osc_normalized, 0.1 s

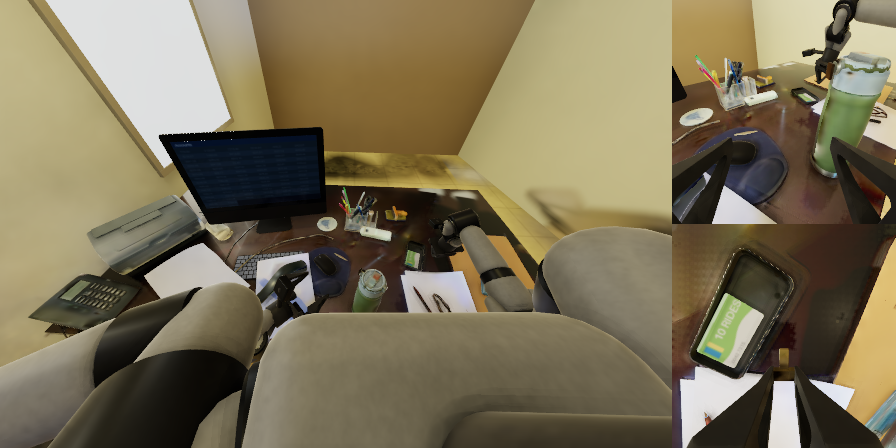R 492 -345 73, 23 -4 -97, 11 -99 7, 19. L 308 112 179, 67 -74 -11, -74 -67 1, 89. Base. Camera 62 60 683, 70 -1 -72, -1 -100 1

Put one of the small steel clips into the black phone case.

[0.080, 0.085, -0.021, -0.003, -0.011, 0.003, 0.87, 0.000, 0.000, 0.000, 0.000, 0.000, 0.000, -1.00, 0.000, 0.000, 0.000]
